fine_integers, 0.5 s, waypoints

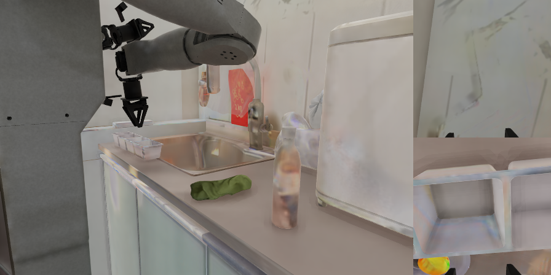R 298 177 870, 10 0 -99, 2 100 0, 29. L 417 347 1220, 93 21 30, 17 -97 16, 30. Camera -10 -785 1002, 51 84 -18, 85 -52 0
29802,17729,86972,290,30380,1,2909,41728,34665,122042,-18018,-3585,-24938,2961

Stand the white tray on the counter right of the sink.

28324,19651,86817,-973,30187,29,2903,41729,34666,122041,-18035,-3585,-24928,2972
